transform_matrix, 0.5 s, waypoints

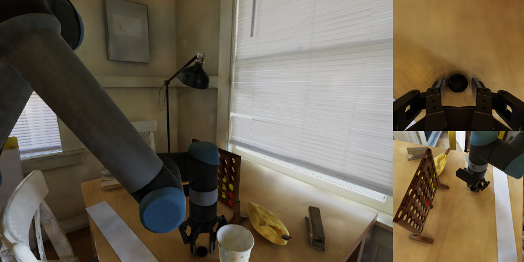R 531 -214 21, 0 0 -100, 83 -55 0, 41. Camera 197 -523 466, 69 69 -23, 71 -70 1
matrix: 0.553 0.833 0.000 0.531 0.833 -0.553 0.001 -0.214 0.001 0.000 -1.000 0.021; gripper: 0.041

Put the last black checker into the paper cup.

matrix: 0.553 0.833 0.001 0.532 0.833 -0.553 -0.002 -0.213 -0.001 0.002 -1.000 0.033; gripper: 0.000
